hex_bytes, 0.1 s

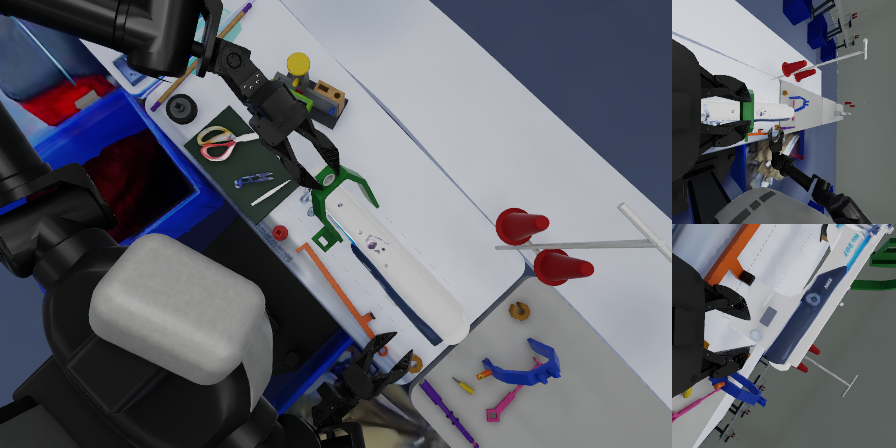R 162 1024 -224, 73 0 68, 58 -52 -63, 54. L -17 722 132, 57 56 -60, -73 0 -69, 32. Camera 1104, 0 100 7, 100 0 0

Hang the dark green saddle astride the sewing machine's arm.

8008008008008008006857E27F785E80E7C1804FFF
